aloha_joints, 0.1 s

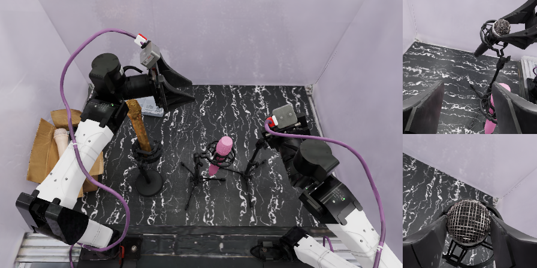R joints 35 48 61 -17 30 -26, 286 -218 383, 99 10 -6, 11 -87 48, 51. L joints -18 88 93 1 61 -11, 342 37 439, 19 -98 5, -98 -19 10, 59. Camera -82 4 899, 53 0 -85, 1 -100 1
[-0.307, 1.543, 1.630, 0.016, 1.073, -0.190, 0.68, 0.616, 0.837, 1.064, -0.288, 0.519, -0.462, 0.59]

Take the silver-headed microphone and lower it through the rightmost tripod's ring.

[-0.307, 1.543, 1.630, 0.016, 1.073, -0.190, 0.68, 0.600, 0.828, 1.035, -0.235, 0.478, -0.468, 0.19]
